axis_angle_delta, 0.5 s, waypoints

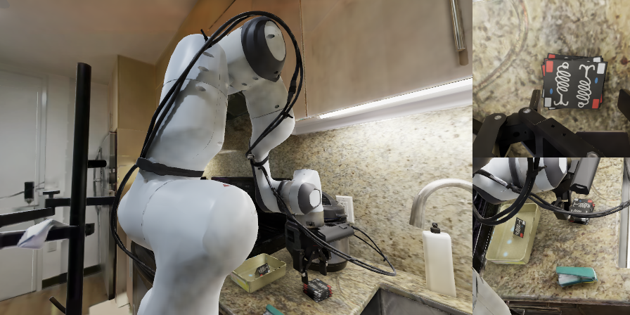R 462 78 47, 2 -3 -100, -99 14 -2, 78. Camera -100 -287 404, 59 80 6, 81 -59 -4

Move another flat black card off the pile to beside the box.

position: 0.3 -0.6 -1.5; rotation: 0.23 0.02 -0.97 3.6; gripper: 7.9
